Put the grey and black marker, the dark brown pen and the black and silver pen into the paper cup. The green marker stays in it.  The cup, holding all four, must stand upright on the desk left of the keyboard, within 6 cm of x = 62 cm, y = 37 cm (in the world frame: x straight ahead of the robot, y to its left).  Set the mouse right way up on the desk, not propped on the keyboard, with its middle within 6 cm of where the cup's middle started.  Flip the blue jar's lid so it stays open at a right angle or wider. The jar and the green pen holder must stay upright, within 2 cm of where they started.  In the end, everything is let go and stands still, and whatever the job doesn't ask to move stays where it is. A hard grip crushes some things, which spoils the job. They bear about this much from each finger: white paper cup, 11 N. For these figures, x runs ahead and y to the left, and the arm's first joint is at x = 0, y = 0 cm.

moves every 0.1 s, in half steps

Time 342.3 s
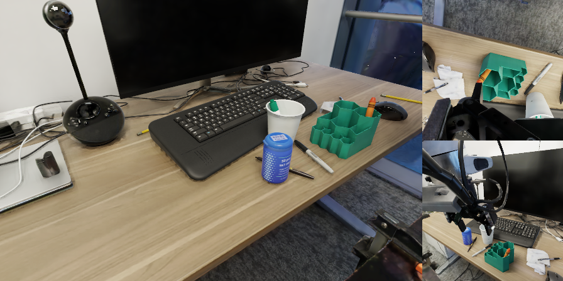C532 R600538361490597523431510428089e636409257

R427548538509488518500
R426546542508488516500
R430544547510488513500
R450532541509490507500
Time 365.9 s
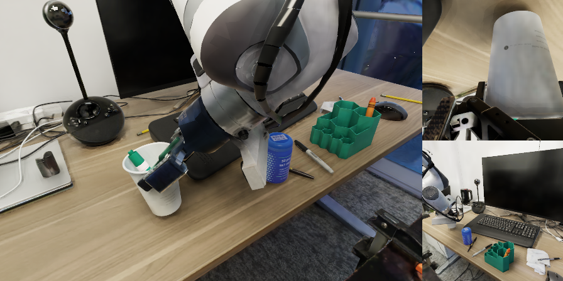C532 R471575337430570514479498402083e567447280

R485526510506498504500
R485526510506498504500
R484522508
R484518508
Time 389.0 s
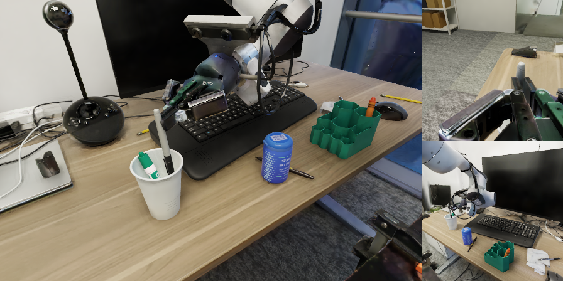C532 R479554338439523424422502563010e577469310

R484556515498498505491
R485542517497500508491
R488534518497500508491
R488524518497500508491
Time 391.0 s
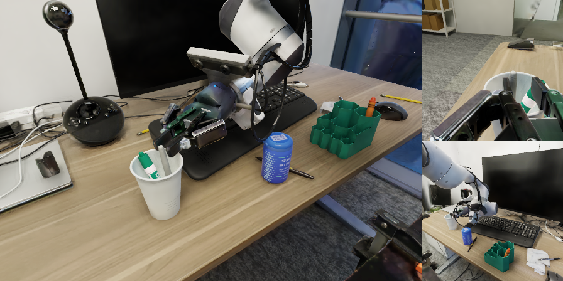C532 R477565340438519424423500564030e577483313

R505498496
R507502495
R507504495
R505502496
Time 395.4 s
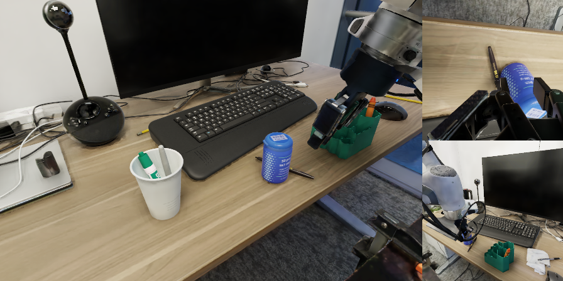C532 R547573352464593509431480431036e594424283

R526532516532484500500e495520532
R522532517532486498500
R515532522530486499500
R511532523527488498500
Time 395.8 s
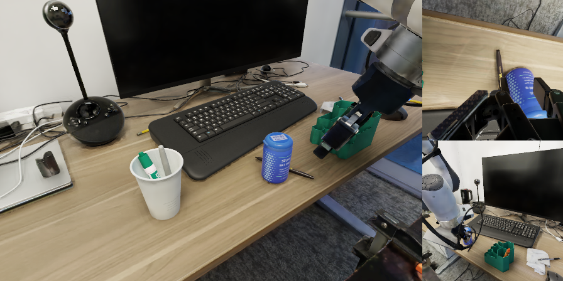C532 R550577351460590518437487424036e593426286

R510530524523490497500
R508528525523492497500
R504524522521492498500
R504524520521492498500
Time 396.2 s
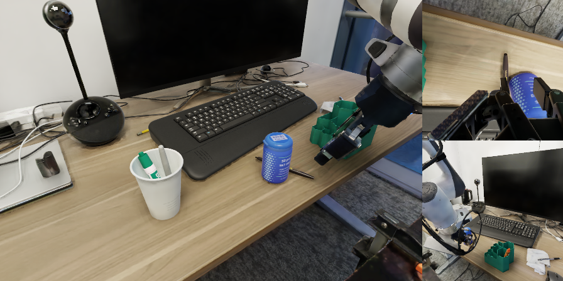C532 R551581352459588523439493421036e591428288

R503520518518492497500
R503514518514494497500
R501508519509498496500
R501504519507500497500
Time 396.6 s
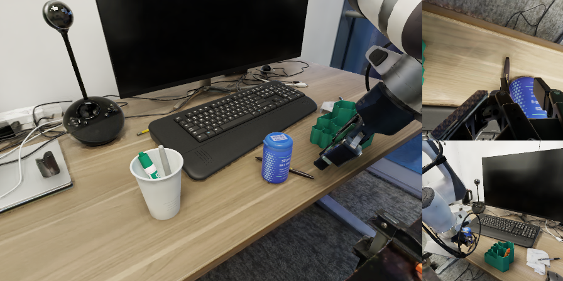C532 R551583352458587526442496419036e588430287

R501500519507500497500
R503500518507500497500
R505500517507500497500
R503502514506500498500
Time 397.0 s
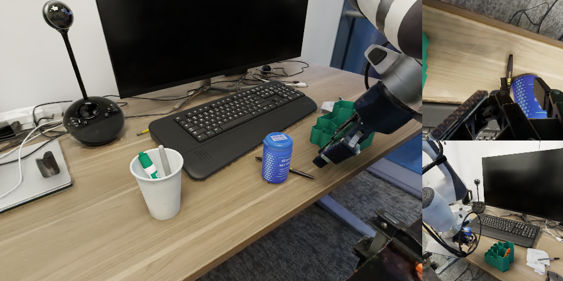C532 R551583354459587528442498419036e588430287

R503502507
R501502504
hold
hold
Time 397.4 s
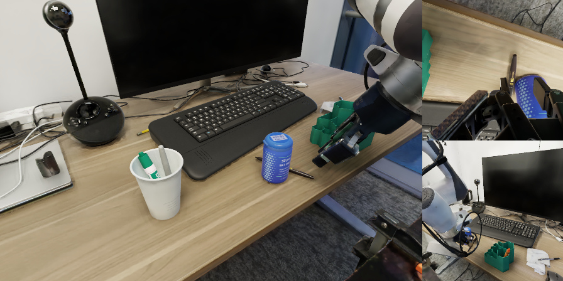C532 R551583354459587529442500419036e587431287

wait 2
R490518508500500500493
R484532513500498500493
R482538516500498500495
R482544516
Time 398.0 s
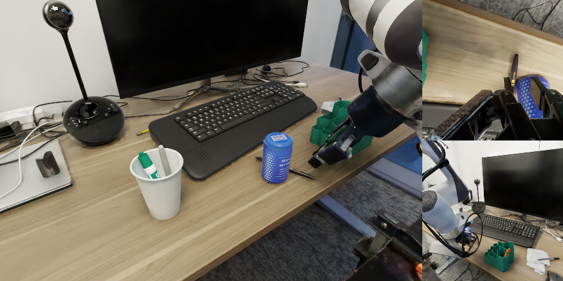C532 R549586356459586529442500418028e585433288

R484542513
R485538512
R487530510
R488524509
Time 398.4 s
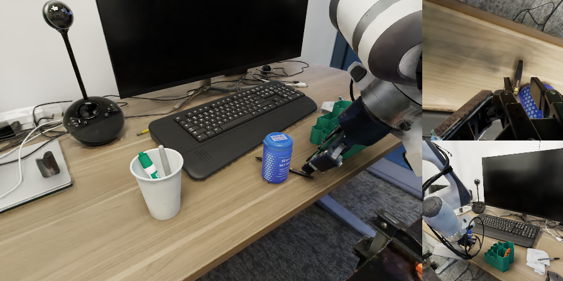C532 R547591358459587529443500418028e581438290

R488520507
R490520506
R489520504
R490520502
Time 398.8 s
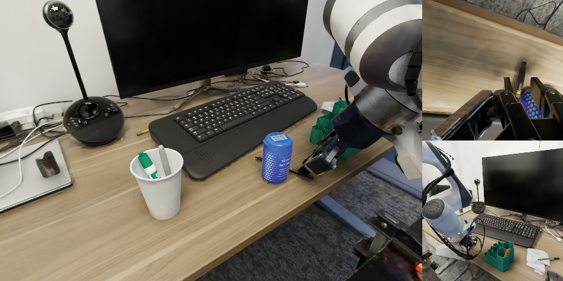C532 R546593359459587529443500418028e579440291

R492516501
R496510500
R497506499
R497502497
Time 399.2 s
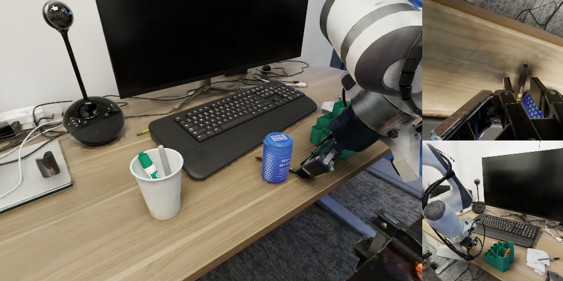C532 R545595359459587529443500418028e578441292

R497502497
R499502496
R499502496
R499502496
R499502496
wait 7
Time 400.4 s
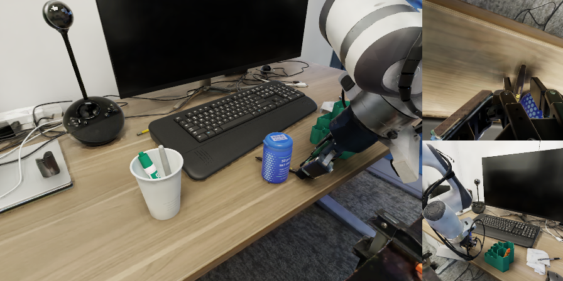C532 R545595359459587528443500418028e578441292

R501500502500500500472
R501500502500500500472
R501500502500500500475
R501500502500500500485
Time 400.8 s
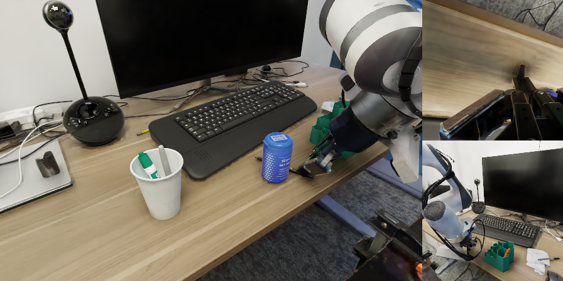C532 R545595359459587528443500418008e579441292

R501500502500500500493
R501500502500500500493
R500500500500500500493
R500500500
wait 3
R513474506490512508493
R525448509482524514493
R536422514476532520493
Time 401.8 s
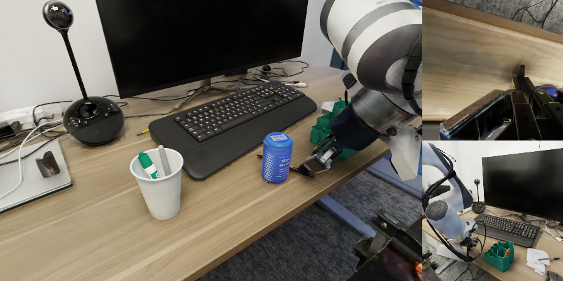C532 R546594360458587527437493422008e581440293

R543400515472536522493
R535388508470540523493
R523384499469542521493
R502388482469542519493
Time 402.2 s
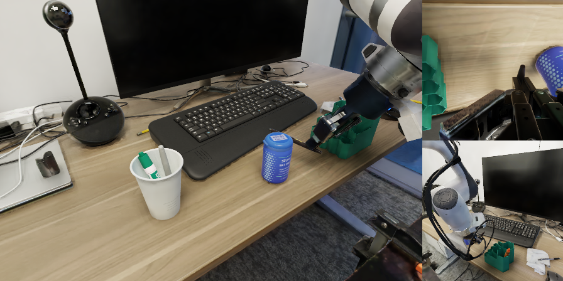C532 R550581366453585524424475440008e593432295

R486396469470542516493
R471406453469540514493
R464412447467540513493
R461418444467540513493
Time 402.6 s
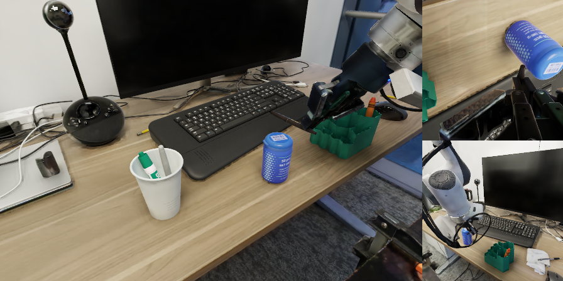C532 R544568363450584521417459463008e599425289

R461420444467542513493
R461424444467542513493
R458428443465540514493
R456430442465540514493
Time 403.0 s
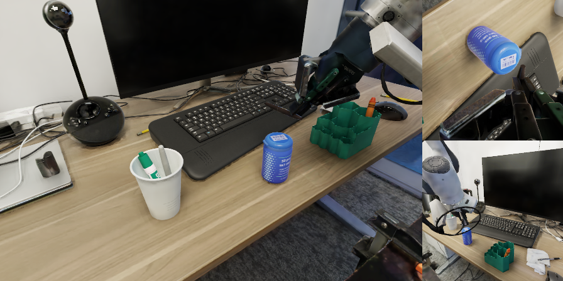C532 R535558358446582518416447489008e602420283

R453432441465540514493
R450436440464538512493
R446438440462538513493
R443442438462536513493
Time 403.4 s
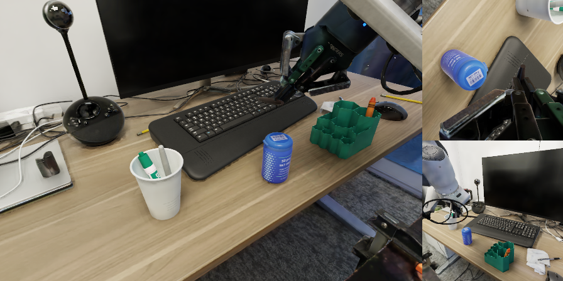C532 R526549353443581515421441517008e604417278

R442444439460536514493
R439446438458534514493
R435446440458534514493
R430448444456534515493
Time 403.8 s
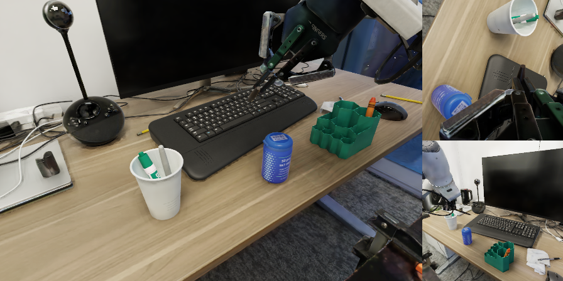C532 R516542346439579511431441543008e605416275

R426450448456534515493
R419454452456532513493
R417458453456530513493
R412462457453530512493
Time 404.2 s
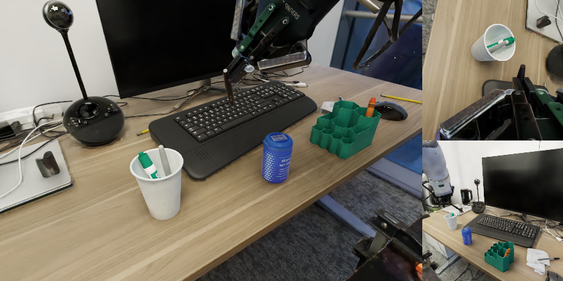C532 R504535340434575505446448566008e605415273

R411468460453530512493
R407478466451528513493
R403488472451528511493
R399498480449526512493
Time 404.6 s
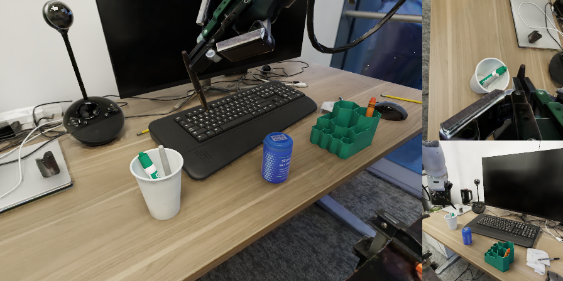C532 R492530336429571499460461583008e602417273

R397506485448526510493
R399512490450524509493
R406518496456522509493
R417518496462518507493
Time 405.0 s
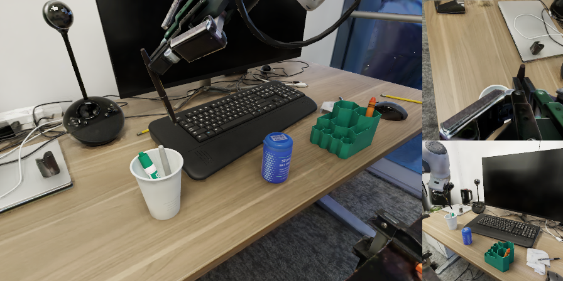C532 R479530335425566492472480594008e597421278

R440516496472512505493
R448514495476510505493
R455510494478508504493
R457508494480508504493
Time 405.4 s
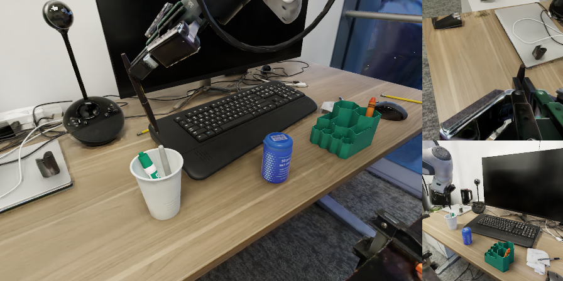C532 R473532336423563490478489597008e592424281

R460508492482506503493
R464508491482506503493
R466508490484504504493
R468510491484504504493
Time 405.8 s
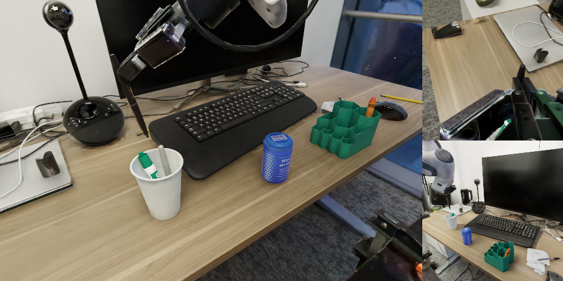C532 R469532337422562488481495598008e590426283

R468510491484504504493
R475508491487504501493
R481506490490502502493
R487504488492500501493
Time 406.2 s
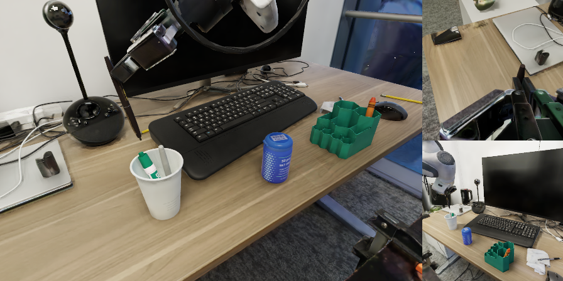C532 R467533337421560487482498598008e589427284

R489504487494500500493
R491504488494500500493
R491504488
R491504488
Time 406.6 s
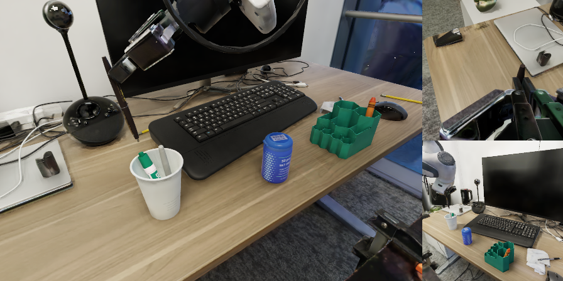C532 R466533336421560486482500598008e589428284

R494504491
R496502495
hold
hold
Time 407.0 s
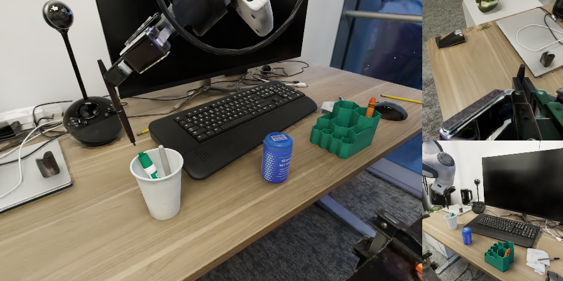C532 R465533335421560485482501598008e588428284

R503500503
R503500503
hold
hold
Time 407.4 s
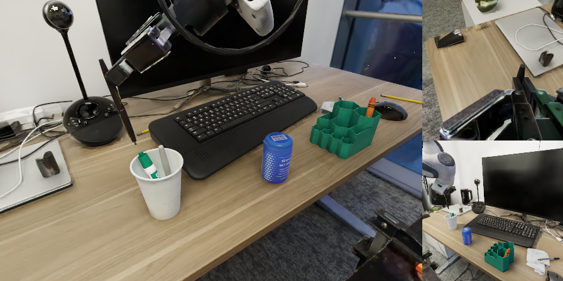C532 R466533336421560486483501598008e588428284

hold
hold
R501518497
R499538496
R502560499
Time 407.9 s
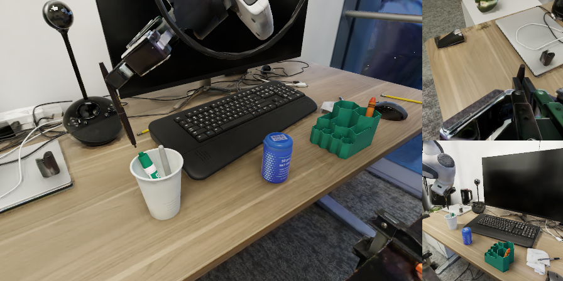C532 R466534335421560486483502599008e588428284

R504578500
R506586504
R504586509
R503582512
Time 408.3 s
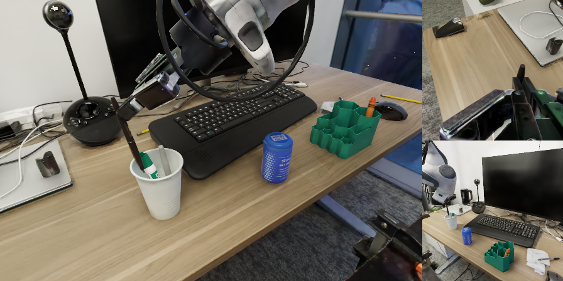C532 R467546334422560485483502599008e584433287

R501574514
R501558513
R503546512
R502536510
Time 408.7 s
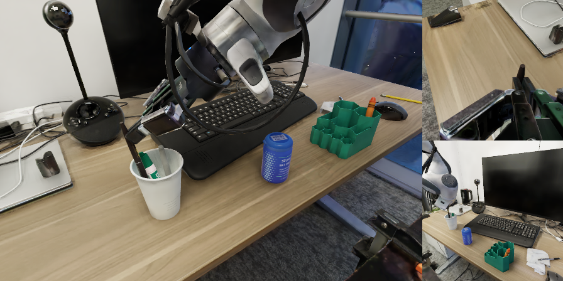C532 R468557335422561485483502599008e581438290

R504530509
R503520507
R503516507
R502516506
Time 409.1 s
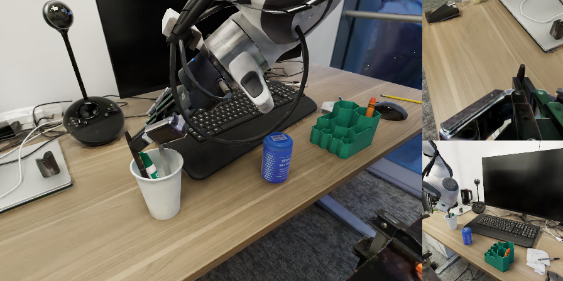C532 R468560335422561485483502599008e580440291

R502516506
R504520505
R504522505
R504516505
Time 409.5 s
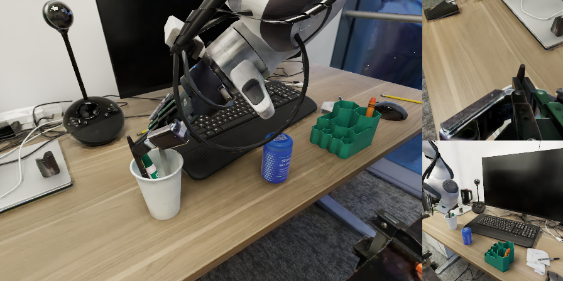C532 R469563335422561486483502599008e579441292

R502510506
R500504504
R500500504
R500500504
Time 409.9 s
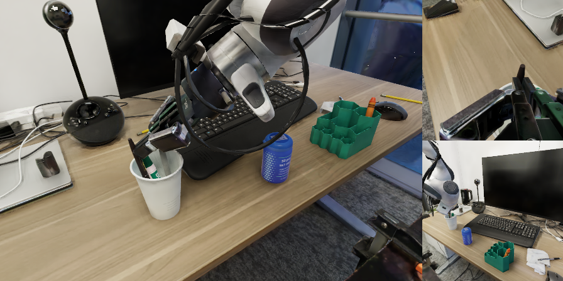C532 R469563335422560486483501599008e579441292

R501500502501498502523
R500500500501500502523
R499500498500500500521
R499502498500500500512
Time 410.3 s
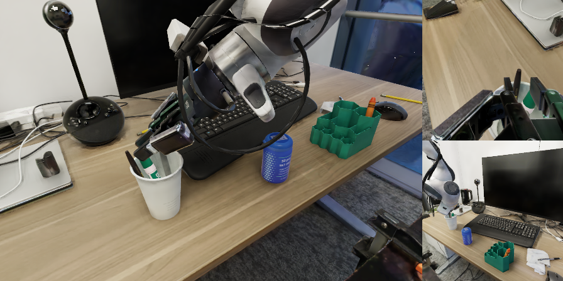C532 R469563336421560485483501598029e579442293

hold
hold
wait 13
R512472502
R526446505
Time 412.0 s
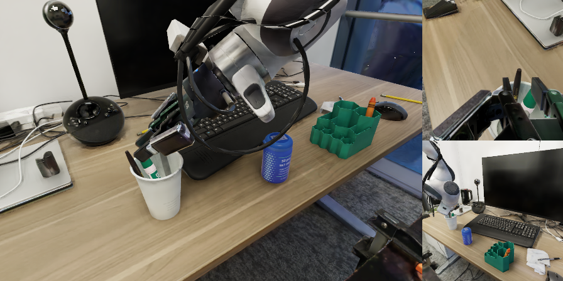C532 R469563336421560486483500598030e580441293

R540422508502498499500
R552404507501496497500
R566402508503492492500
R574408507504488488500
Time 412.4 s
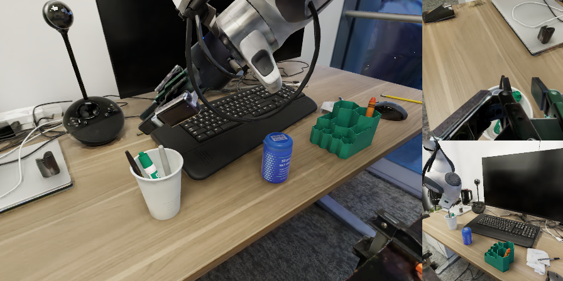C532 R472552341422561487481496598030e585435291

R585436514505484485500
R594462519505482485500
R600488525504480483500
R604502530504480483500
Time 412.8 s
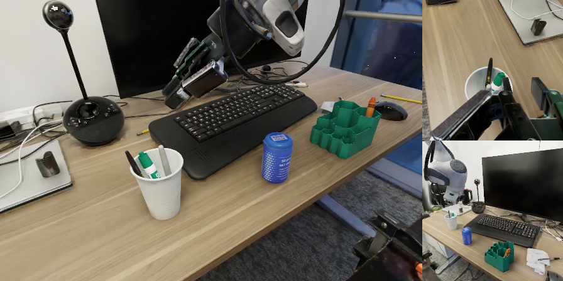C532 R483547348427567486473491596030e590430290

R602506531504480483500
R600504529504480483500
R597502528505480485500
R595500529505480485500
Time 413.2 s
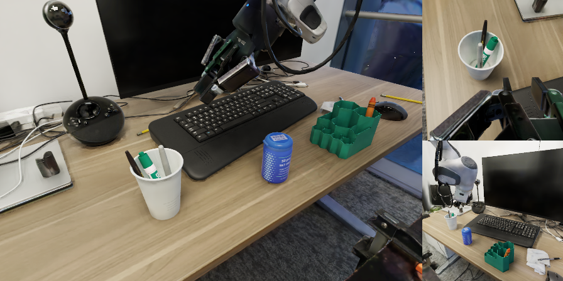C532 R495549357434574485464488593030e592430292

R593498530505480485500
R594498532507480484500
R590498533507480484500
R589498536507478486500
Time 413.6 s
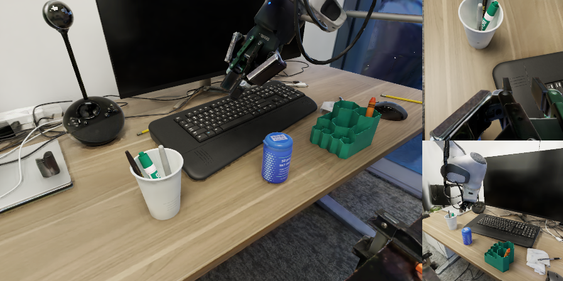C532 R508551365442580485456485589030e594430293

R587498536507478486500
R588500538507478486500
R587502541507478486520
R585504542507478484520
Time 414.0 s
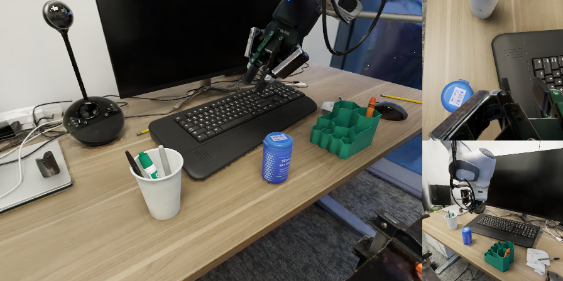C532 R520552374449585486448482584038e596430295

R586506543507476484517e519504521
R584510544507476484507e518508523
R585512546507478484500
R584514544507478484500
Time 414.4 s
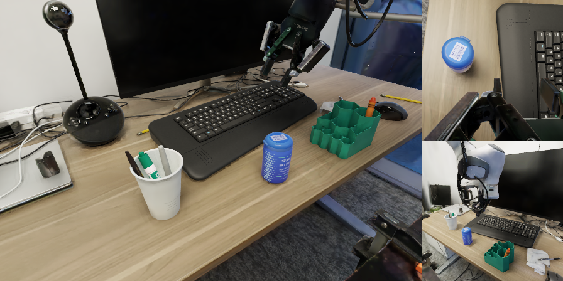C532 R532553383456589488439481577050e599430298

R584516544507478484500
R584514544506478483500
R585514546506478483500
R586514548506478483500
